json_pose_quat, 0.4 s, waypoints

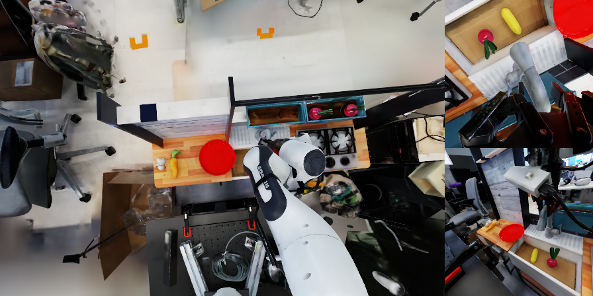R 610 -212 302, 27 11 -96, 38 90 21, 46. Camera 527 -12 1143, 9 -1 -100, -7 -100 0
{"arm": {"position": [0.610, -0.212, 0.302], "rotation": [0.122, 0.207, 0.967, 0.085], "gripper": 0.046}}

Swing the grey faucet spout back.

{"arm": {"position": [0.609, -0.209, 0.305], "rotation": [0.120, 0.223, 0.963, 0.089]}}
